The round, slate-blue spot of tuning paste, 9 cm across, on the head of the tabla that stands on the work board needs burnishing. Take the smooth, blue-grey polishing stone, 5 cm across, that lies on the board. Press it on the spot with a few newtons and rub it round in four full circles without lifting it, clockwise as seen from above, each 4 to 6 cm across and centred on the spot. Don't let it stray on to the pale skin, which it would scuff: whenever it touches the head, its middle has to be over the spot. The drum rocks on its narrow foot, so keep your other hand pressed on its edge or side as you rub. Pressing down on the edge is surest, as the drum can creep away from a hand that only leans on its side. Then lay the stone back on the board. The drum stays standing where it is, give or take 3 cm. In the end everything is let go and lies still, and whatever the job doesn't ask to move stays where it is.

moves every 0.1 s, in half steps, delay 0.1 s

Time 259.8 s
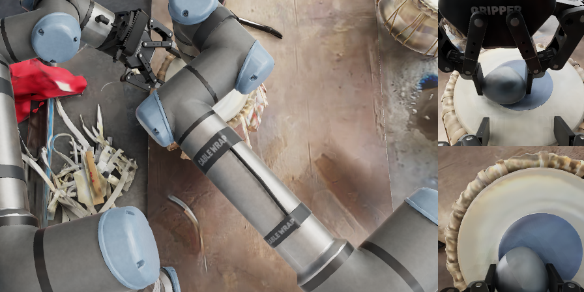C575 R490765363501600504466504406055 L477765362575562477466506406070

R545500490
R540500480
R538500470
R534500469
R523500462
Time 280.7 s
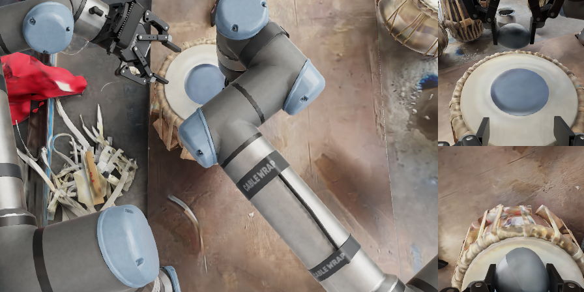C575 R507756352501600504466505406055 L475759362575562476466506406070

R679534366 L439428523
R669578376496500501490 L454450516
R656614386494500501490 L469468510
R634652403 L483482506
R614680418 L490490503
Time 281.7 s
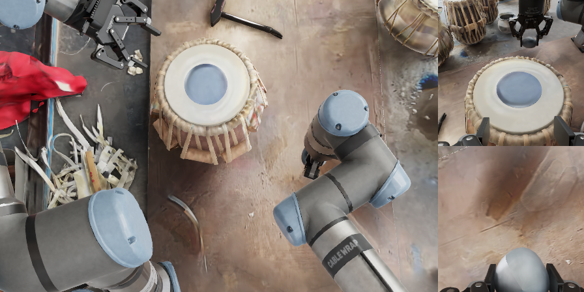C575 R550791322500600501466501406055 L466747366575562476466506406070

R554728464
R541712472
R531694478
R520656483
R512624488
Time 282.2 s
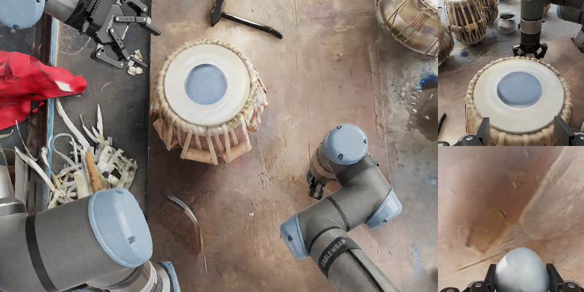C575 R556823318500600501466501406055 L466747366575562476466506406070

R509590491
R505566493
R503544495
R503528495
R502516498
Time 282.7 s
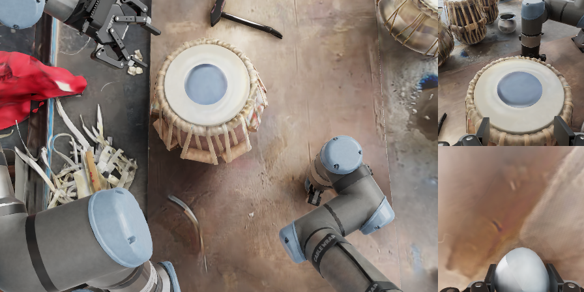C575 R558836317500600501466501406055 L466747366575562477466506406070

R502510498
R502506498
R502504498
R501504496
hold
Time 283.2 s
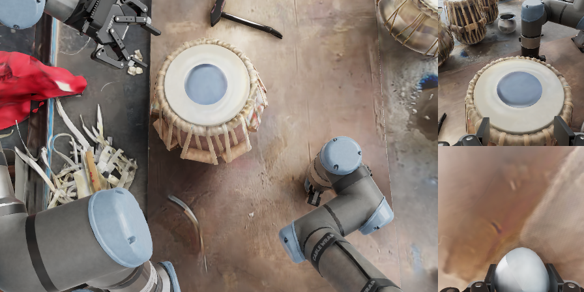C575 R558838317500600501466501406055 L466747366575562476466506406070

hold
hold
hold
hold
R500498502500500500533
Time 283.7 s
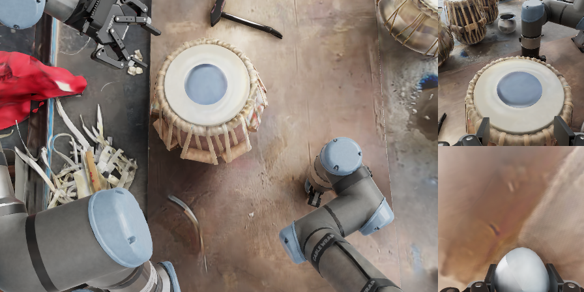C575 R558838317500600500466500406055 L466747366575562476466506406070

R500496502500500500533
R500494502500500500533
R500494502500500500533
R498490502500500500532
R498490502500500500517
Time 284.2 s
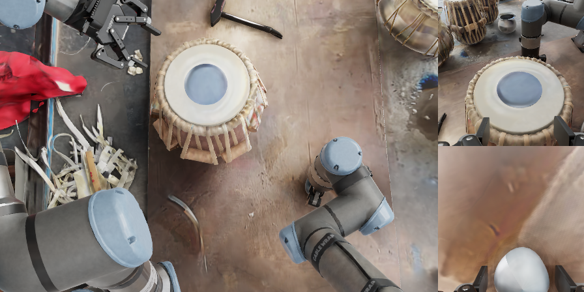C575 R558838317500600500466500406071 L466747366575562476466506406070

R498476502
R498464502
R498430502
R498402502
R498376502
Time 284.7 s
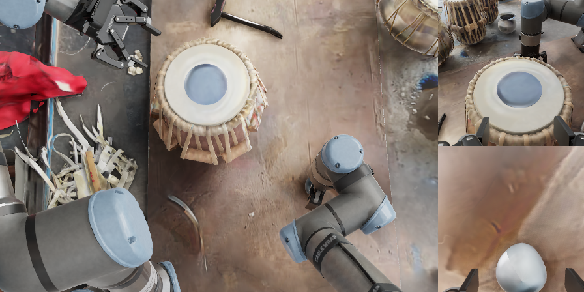C575 R558833317500600500466500406087 L466747366575562476466506406070

R500358500
R500370500
R500386500
R500420500
R500448500
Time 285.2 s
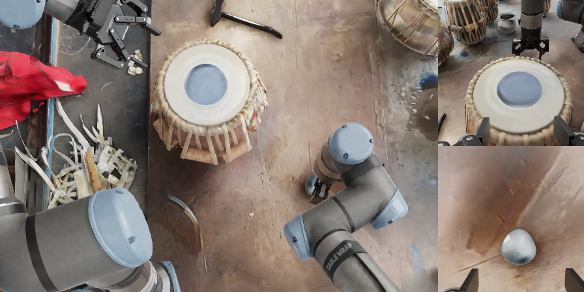C575 R558817317500600500466500406087 L466747366575562476466506406070

R500470500
R500484500
R500492500
R498494500
R498496502
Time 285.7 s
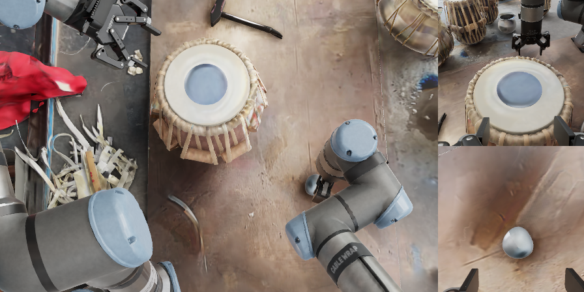C575 R558811317500600500466500406087 L466747366575562476466506406070

R498498502
hold
hold
hold
hold
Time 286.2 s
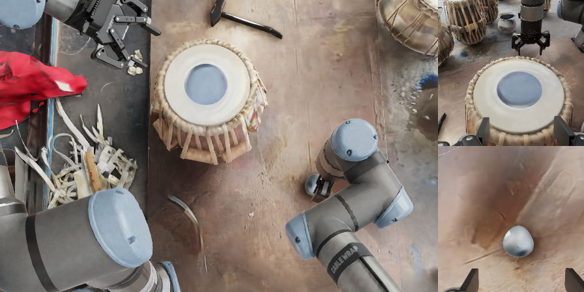C575 R558810317500600500466500406087 L466747366575562476466506406070

hold
hold
hold
hold
hold
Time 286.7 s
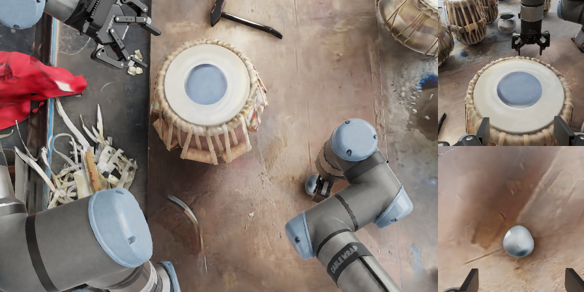C575 R558810317500600500466500406087 L466747366575562476466506406070

hold
hold
hold
hold
hold
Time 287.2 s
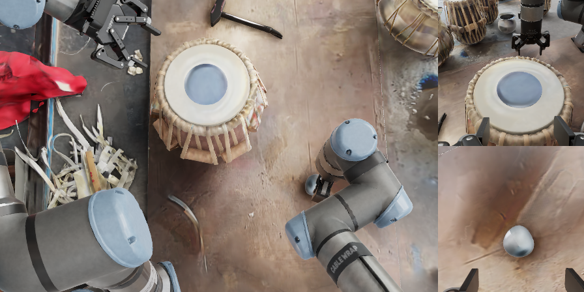C575 R558810317500600500466500406087 L466747366575562476466506406070

done
